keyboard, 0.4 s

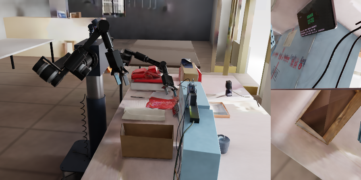R -69 463 1357, 32 95 -6, 54 -23 -81, 84. L 304 752 1922, 14 58 -80, 83 37 42, 84. Camera 852, 0 34 94, 100 0 0

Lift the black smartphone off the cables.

L> d2 f18 s7 k1 q2 j2
